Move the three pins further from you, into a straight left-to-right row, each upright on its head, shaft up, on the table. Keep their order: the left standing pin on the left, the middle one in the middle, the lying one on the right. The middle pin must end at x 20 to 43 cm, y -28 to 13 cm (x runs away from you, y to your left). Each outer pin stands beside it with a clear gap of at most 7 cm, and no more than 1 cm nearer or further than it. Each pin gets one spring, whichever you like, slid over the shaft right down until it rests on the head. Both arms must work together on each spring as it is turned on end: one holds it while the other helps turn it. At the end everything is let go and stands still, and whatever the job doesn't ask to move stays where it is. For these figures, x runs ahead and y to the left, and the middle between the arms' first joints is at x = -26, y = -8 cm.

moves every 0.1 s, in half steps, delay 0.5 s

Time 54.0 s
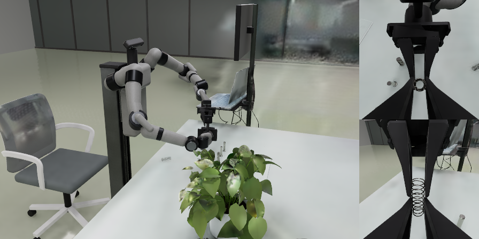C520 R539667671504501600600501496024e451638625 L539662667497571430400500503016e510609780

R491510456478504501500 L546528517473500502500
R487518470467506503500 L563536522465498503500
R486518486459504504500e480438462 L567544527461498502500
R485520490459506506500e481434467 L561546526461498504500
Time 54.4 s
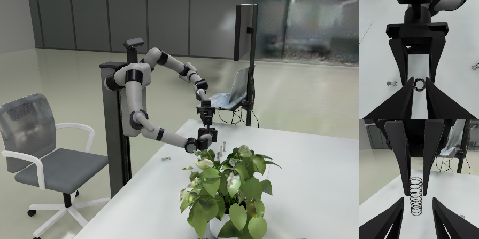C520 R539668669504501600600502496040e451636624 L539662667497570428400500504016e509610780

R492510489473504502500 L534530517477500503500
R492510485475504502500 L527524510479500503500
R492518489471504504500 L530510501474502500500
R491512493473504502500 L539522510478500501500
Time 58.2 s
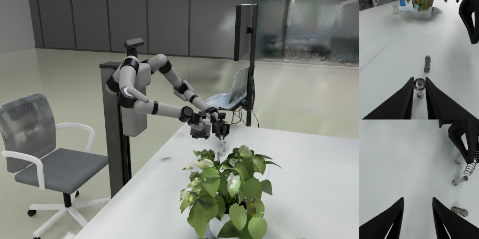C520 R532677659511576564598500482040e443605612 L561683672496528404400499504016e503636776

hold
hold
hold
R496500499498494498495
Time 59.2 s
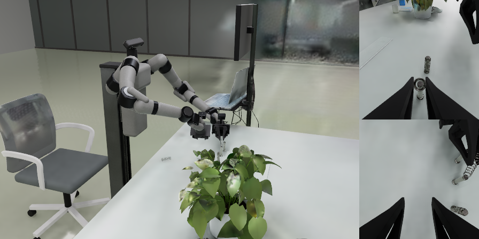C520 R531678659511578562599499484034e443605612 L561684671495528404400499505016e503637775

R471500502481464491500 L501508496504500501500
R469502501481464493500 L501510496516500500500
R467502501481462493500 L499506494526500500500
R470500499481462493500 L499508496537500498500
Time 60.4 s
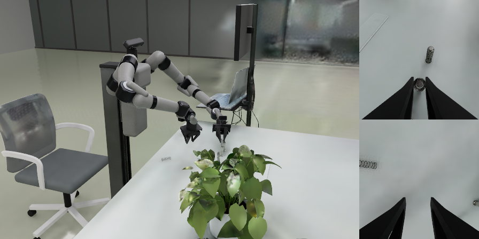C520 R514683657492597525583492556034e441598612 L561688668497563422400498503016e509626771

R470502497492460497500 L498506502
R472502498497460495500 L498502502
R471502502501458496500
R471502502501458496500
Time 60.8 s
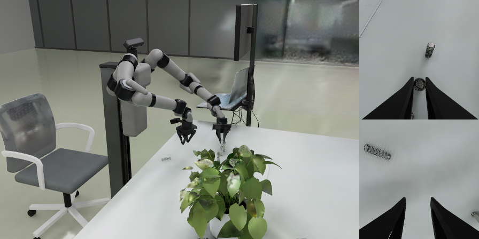C520 R508684657494599509566497575034e440596612 L561686665497572431400499503016e512622766

R470504499500458498500
R467504501500458498500
R469506501498458498500
R467506503500458498500
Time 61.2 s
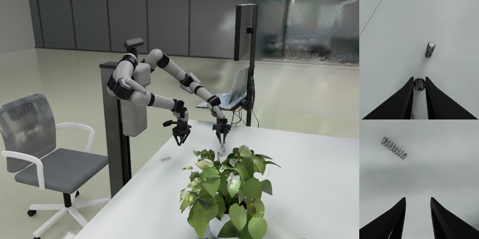C520 R502685656495600504542499591034e439595612 L561687665497572431400499503016e512622766

R465508503502458498500
R467510501500460498500
R471514502500460498500
R473518504500460498500
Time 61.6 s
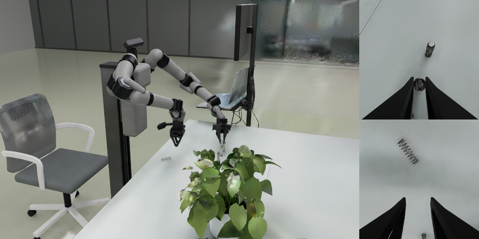C520 R497686655497600501514499599034e438595611 L561687665497573431400499503016e512622766

R476518500500462498500
R482512501500476500500
R488512502500488502500
R494512501500492502500
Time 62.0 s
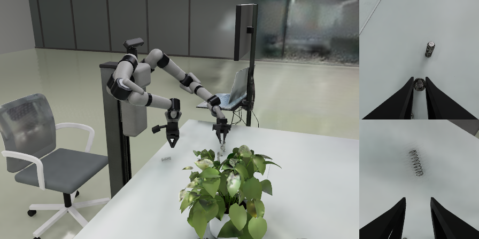C520 R491688656499600501484499599034e436596611 L561687665497573431400499503016e512622766

R493514503502492500500
R496512501502492500500
R493510503500492500500
R495506503
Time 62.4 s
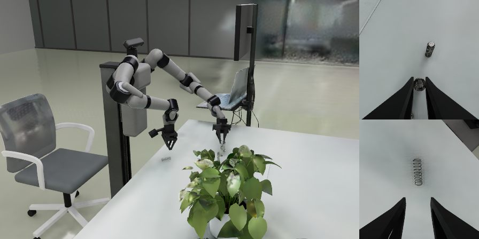C520 R487691655500600500467500595034e435600611 L561687665497573431400499503016e512622766

R497506504
R500508502
R497508504
R499504504
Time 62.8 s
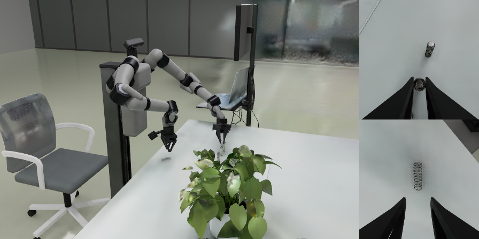C520 R487694655500600500463500593034e435601610 L561687665497573431400499503016e512622766

hold
hold
hold
R500510500 L500506500
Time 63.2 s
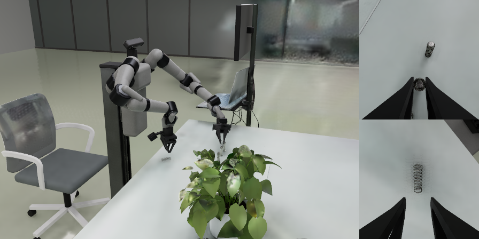C520 R486695655500600500462500593034e435603610 L561687665497573431400499503016e512622766

R500518498 L500512500
R498536498 L500528500
R498548498 L498538498
R496548499 L493544495
R499540504 L495540495
R504522503 L495526495
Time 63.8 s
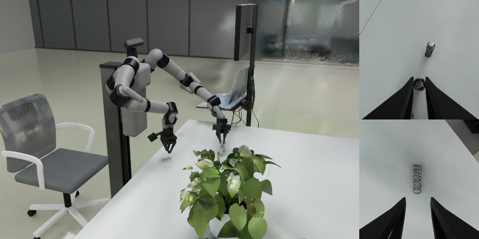C520 R486697655500600500462500592034e435605611 L562688666497573432400499503016e512623766

R504512503 L497516493
R504502503502502500477 L499508494498500500518
R504498503502502500477 L499504496498500500518
R502496502500502500488 L498496498498500498513
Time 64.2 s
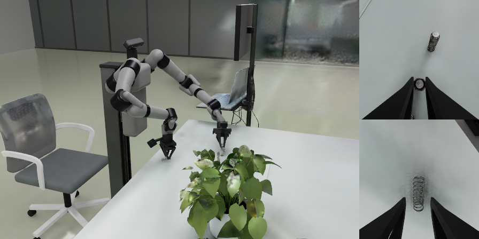C520 R485706654499600499461500592034e436609611 L562695666497573432400499503016e512625764

R500498502 L500490502
R504484501 L500470514
R506472501500504500495 L502454525
R514458500502514502495 L508446530494498499500
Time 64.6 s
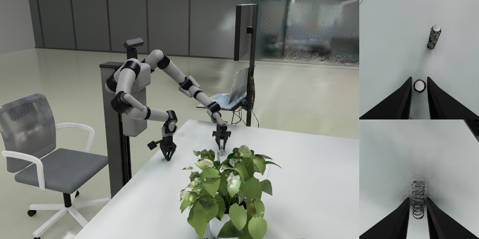C520 R486707654499600499462500592014e436611611 L561697666497573432400498503032e511627764

R520450501502524502505 L506450527488498498500
R530452501502534502500 L499464522482498499500
R535456495501540504500 L499468518478498501500
R535458497501540504500 L495472517476498500500
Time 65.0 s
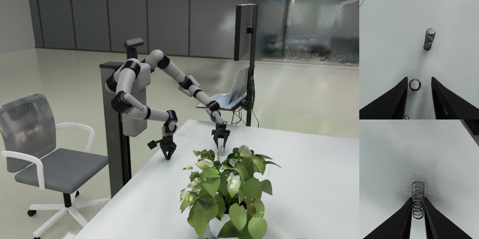C520 R486705655498600501463499593016e436610611 L560693668496573432400498504033e511625767

R536458500501540504500 L494472515476498500500
R534458503503540505500 L494472515478496501500
R534460503503540507500 L494470515478496501500
R532458505503540507500 L494470515476498500500
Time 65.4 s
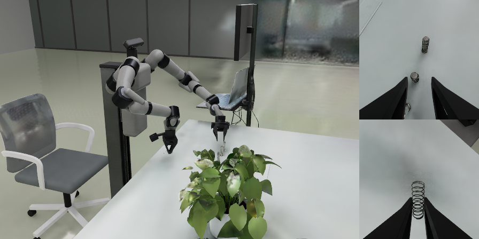C520 R489697657494600505484494599016e437604611 L559684671495565424400499505033e510622775

R534460501501540506500 L496472516476498500500
R534464505503538507500 L491474517478498501500
R536468504503540507500 L487476518478498501500
R539472508503540507500 L484478522476498500500
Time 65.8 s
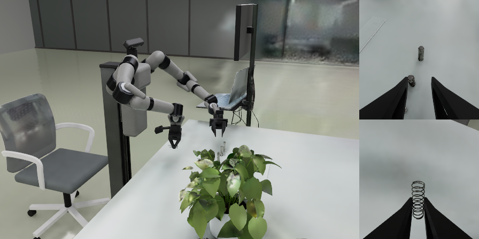C520 R495689658492599510514491599016e439599611 L556678673495552415400498505033e507623781

R543474509503540507500 L484484526477498503500
R547474509503540505500 L482488527477498503500
R545474509503538507500 L484484526478498501500
R543474511503538507500 L482482526478498501500
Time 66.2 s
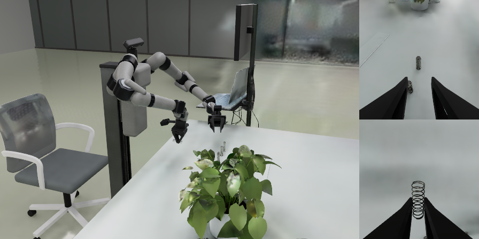C520 R502682660490598515541490590016e440596612 L554672676495538408400499505033e503624786

R545474511503540507500 L482482526476500500500
R543474511505538507500 L482484526475500502500
R543474513505538507500 L482486526477498503500
R543476511505540507500 L482486526478498501500
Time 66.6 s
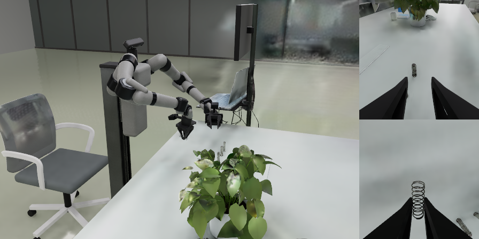C520 R510678662491597521566490575016e442596612 L550669680496522403400499504033e499625791

R543474513505538507500 L482482526478498501500
R543474513505538507500 L482484524476498500500
R543472513505538507500 L481484519476500500500
R542474515505538507500 L483490507473498502500
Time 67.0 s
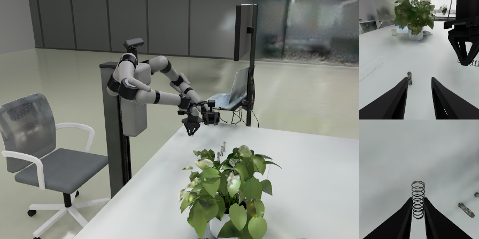C520 R519674664493596526585492553016e445596613 L546665685495506400400499505033e496628794

R541476512505536507500 L484492496473498502500
R527482510503522505500 L489496492480498501500
R518484513502516502500 L491496491480498501500
R516484517502518502500 L498494490480498501500
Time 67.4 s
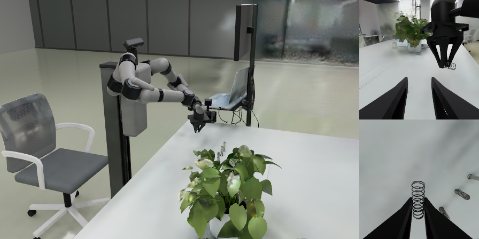C520 R527670666496595531596495526016e449596614 L542662688494490401400499506033e492631796

R517482519504516501500 L494496487480498501500
R514484516504512501500 L493498491484498500500
R508488515502508500500 L497496495488498500500
R504490515 L501496496490498500500
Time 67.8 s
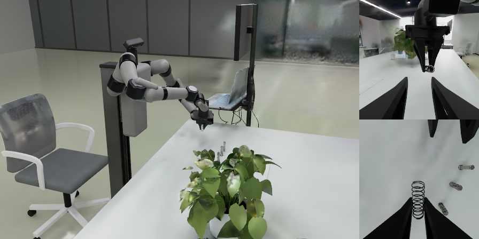C520 R533667667498595533600499508016e453597616 L539661687495476403400500506033e490638793

R501488516 L501496496490498500500
R501490516 L501496496490498500500
R500492516502502500500 L498498498490498500500
R500492512 L502498500492496499500
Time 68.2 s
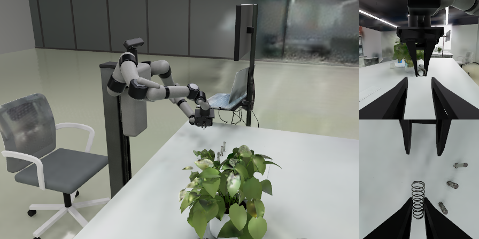C520 R535665669501594534600500498016e454597617 L537661685494466406400499506033e488644790

R500492510 L504498503
R501494506 L504498503
R499494504 L506498503
R499494504 L506498503
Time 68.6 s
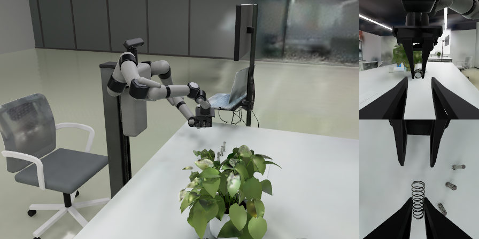C520 R536664671501594534600500497016e455597618 L536660683494461408400499507033e487646788

R499494504 L506498503
R500496502 L504500503
hold
hold
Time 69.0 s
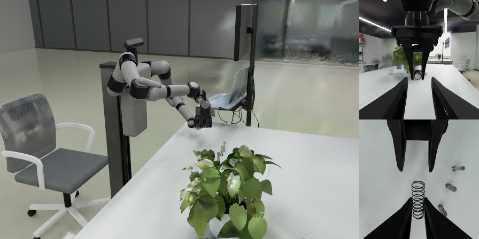C520 R536664672501594534600500496016e456597618 L536660683495460409400499506033e487647787

hold
hold
L499498494
L500498488
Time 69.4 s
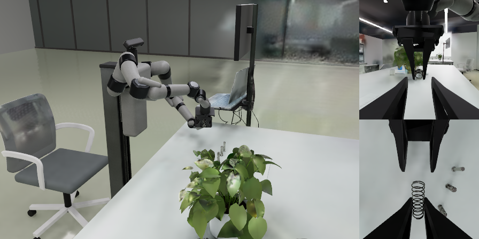C520 R536663672501594535600500497016e456597618 L536660684495459409400500505033e487648787

L498494475
L497492465
L500488464
L497488467
L497494479
L498496488
L497500493502502502477
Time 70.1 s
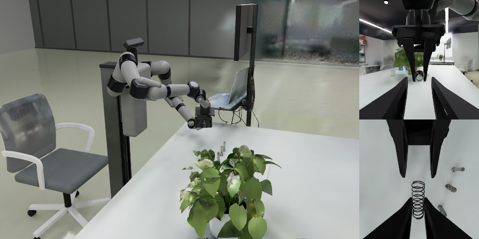C520 R536663672501594535600500497016e456596618 L536659680496459409400501504033e487649785

L497502495502502502477
L497504495502502502488
L498502498504502501495
R502504502514500500500 L499504496514502500495
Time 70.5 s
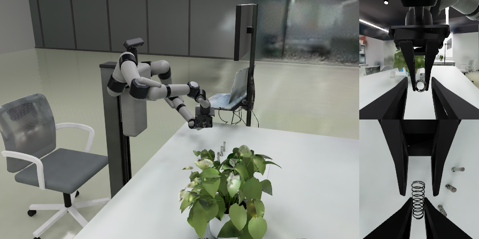C520 R536663672501594535600500497016e456596618 L537658677496458409400501504033e488650783

R502506502524500500500 L501506496526502500495
R503508505536498500500 L503512496538502500505
R503512505541498498500 L502514498542502501500
R503512507543500499500 L502514498545502499500
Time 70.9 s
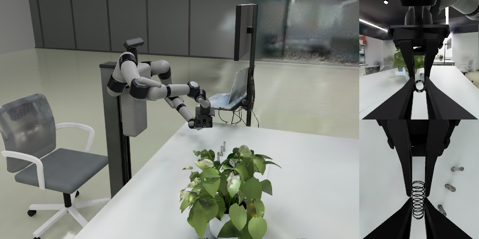C520 R536663672502594535600500496016e455597617 L536658676496459409400500504016e488648784

R503512507543500499500 L502512498545500499500
R503512507543500499500 L504514501545500499500
R503510507543498499500 L504516501545500497500
R501510506542498501500 L504512501545500497500
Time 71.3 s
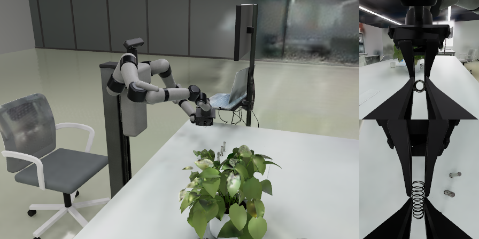C520 R537664672502584554600500496016e452602616 L538657675496478402400499505016e492640788

R503508509542498501500 L504514501545502499500
R503508509543498499500 L504512503545502499500
R503508509543500499500 L504510501543500499500
R503506509543500499500 L504512501543500499500
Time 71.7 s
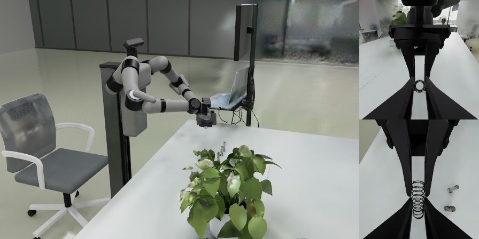C520 R538665673504566575600499495016e450612615 L539658674496507400400499504016e497626793

R505508507543498499500 L504512499543500499500
R505506505543498499500 L506510499543498499500
R505506505543500499500 L506510499543498499500
R504504503535500497500 L504508499535500499500
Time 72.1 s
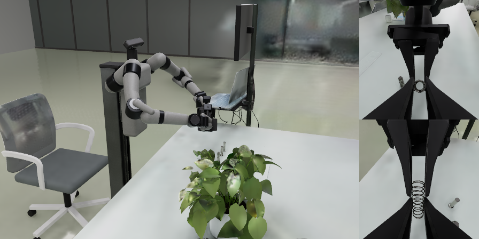C520 R539666674504541591600500496016e450623617 L539659672496537407400499505016e501616792

R504504503529502498500 L504508501529500498500
R500504502516500500525 L502506502516500499500
R500502500508500499525 L501506504508500501500
R497504493502500500516 L499508506
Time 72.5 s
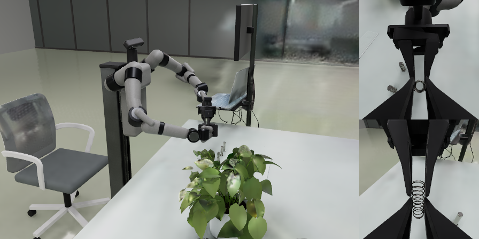C520 R540667675503513599600501497016e451634622 L540661671496562422400499504016e506610787

R498504486e507488497 L499506504
R497508469494500501500e504480488 L510510512494500501500
R495510457488500500500 L525518520486500502500
R492512470480502501500 L545530537477498503500
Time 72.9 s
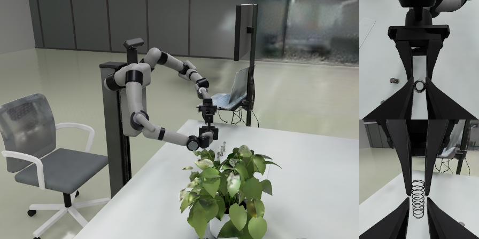C520 R541667675504500600600501496038e453639626 L541661671497571429400499504016e509607783

R494518487471504502500 L559534548473496502500
R494514499473504502500 L550532542478498501500
R493514505475502504500 L546534540477500503500
R493518507471504504500 L549528538471500502500
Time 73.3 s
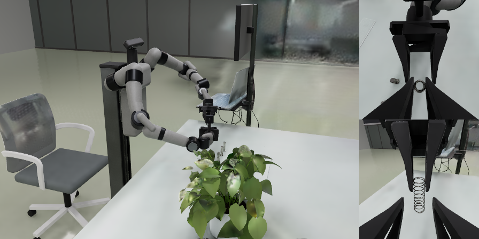C520 R541667671504501600600501496040e453636625 L543662672496567426400499505016e508608784

R495518503471504504500e493456481 L550530540475498502500
R495514505471504504500e495454481 L541536537477500505500
R495514503469504503500 L538530528475500502500
R495510503473504502500 L535524522478500501500
